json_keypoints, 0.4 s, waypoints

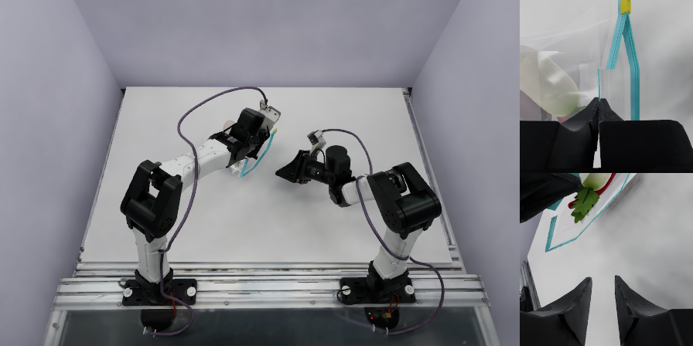R 350 -47 81, 51 82 -27, 45 -52 -72, 26. L 427 43 115, 68 -26 -69, -52 -84 -19, 1. Camera -170 29 967, 50 -1 -86, -1 -100 0
{"right": {"points": [289.4, -144.6, 113.4, 340.2, -34.7, 97.1, 360.8, -58.6, 64.2]}, "left": {"points": [345.8, 75.1, 197.3, 421.5, 34.4, 112.9, 432.5, 52.3, 116.9]}}

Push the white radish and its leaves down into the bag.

{"right": {"points": [285.6, -141.7, 110.0, 340.0, -32.8, 99.0, 362.6, -57.0, 67.1]}, "left": {"points": [342.6, 78.5, 183.5, 418.9, 44.1, 96.8, 428.7, 61.0, 101.1]}}
